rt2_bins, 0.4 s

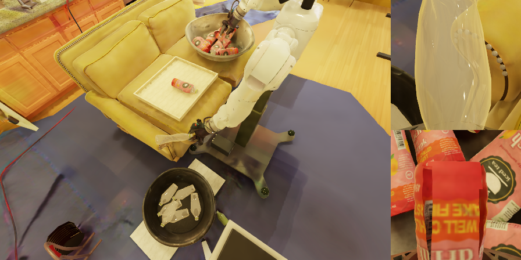R 436 -290 368, 48 16 -86, -54 -72 -44, 33. L 237 543 263, 61 29 -74, 54 -84 12, 29. Camera -50 938 1127, 28 -44 -85, -86 -50 -2

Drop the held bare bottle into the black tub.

0 117 88 112 115 145 133 189 117 168 113 129 135 183 200
